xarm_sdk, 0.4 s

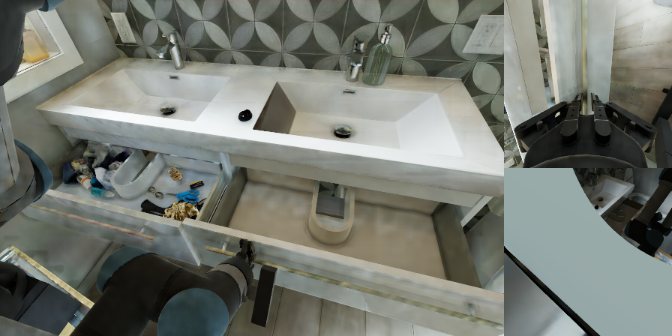R 258 -389 -115, 65 0 -76, -76 0 -65, 18. Camera 28 -505 445, 66 26 -70, 30 -95 -6
arm.set_servo_cartesian([258.0, -388.8, -114.5, -139.7, 0.2, -90.0])
arm.set_gripper_position(183)

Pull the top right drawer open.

arm.set_servo_cartesian([238.8, -389.4, -113.8, -139.9, 0.0, -90.1])
arm.set_gripper_position(178)
